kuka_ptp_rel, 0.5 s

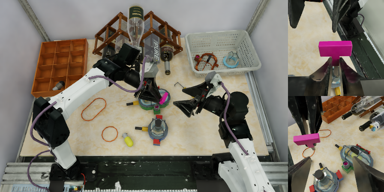R joints 6 39 28 12 -52 12, 230 -147 263, 54 84 1, 83 -52 -22, 71. L joints -39 102 92 -41 70 38, 220 -66 258, -42 -87 -26, -90 38 19, 12. Camera -153 -37 957, 48 4 -87, 0 -100 -4

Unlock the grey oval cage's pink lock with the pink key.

R: PTP_REL {A1 1.53, A2 -1.24, A3 -0.79, A4 1.57, A5 -2.70, A6 1.24}
R: GRIP(70.9)
L: GRIP(0.0)
